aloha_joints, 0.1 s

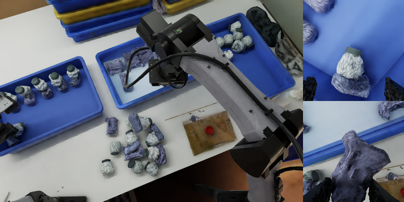R joints 37 127 131 -86 4 35, 366 -44 166, 15 3 -99, 3 -100 -3, 43. L joints 36 90 64 -56 8 70, 254 467 93, 19 -3 -98, -57 -82 -8, 74. Camera 103 2 702, 35 -1 -94, -2 -100 0
[0.625, 1.564, 1.116, -0.982, 0.132, 1.220, 0.79, 0.648, 2.211, 2.280, -1.496, 0.067, 0.606, 0.46]

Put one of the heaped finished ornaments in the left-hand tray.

[0.514, 1.478, 1.138, -1.115, 0.081, 1.032, 1.00, 0.575, 2.313, 2.401, -1.442, 0.067, 0.425, 0.39]
